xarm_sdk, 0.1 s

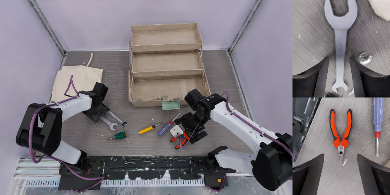R 141 -201 88, -19 31 -93, 85 53 0, 72. L 255 257 17, 22 29 -93, 81 -58 1, 47. Camera -112 -5 864, 49 1 -87, -1 -100 -1
right.set_servo_cartesian([140.6, -201.0, 87.9, 179.9, -21.6, 122.2])
right.set_gripper_position(677)
left.set_servo_cartesian([254.6, 257.2, 16.6, 179.5, -21.6, 54.5])
left.set_gripper_position(439)

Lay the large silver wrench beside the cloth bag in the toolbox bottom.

right.set_servo_cartesian([140.7, -200.9, 87.9, 179.8, -21.6, 122.4])
right.set_gripper_position(676)
left.set_servo_cartesian([252.2, 255.4, 10.5, 179.6, -21.6, 54.1])
left.set_gripper_position(397)
